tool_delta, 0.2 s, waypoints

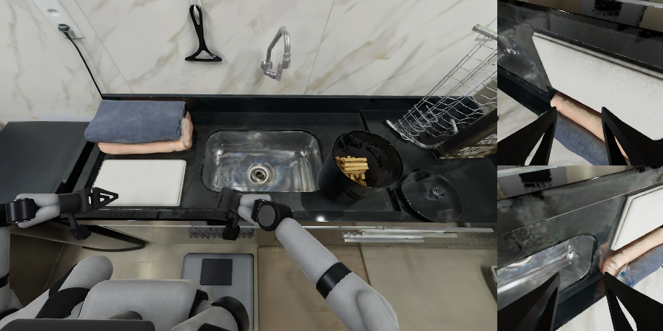R -67 623 221, -44 78 44, -87 -50 1, 49. L -459 623 221, 46 78 43, -86 51 1, 49. Base. Camera 749, 0 87 48, 100 0 0

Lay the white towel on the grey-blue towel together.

R500500500500500500501 L500500500500500500501 B501510500
